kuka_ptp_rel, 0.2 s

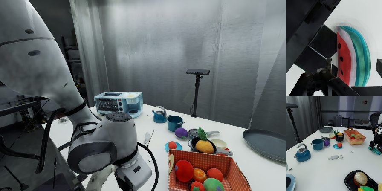R joints -20 -1 -6 -165 0 165 25, 314 -153 32, 1 0 -100, 77 64 0, 77. Camera 144 -400 515, 71 65 -29, 66 -75 -7

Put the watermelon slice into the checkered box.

PTP_REL {A1 -0.02, A2 0.71, A3 0.15, A4 0.11, A5 0.38, A6 0.60, A7 -0.24}
GRIP(76.3)
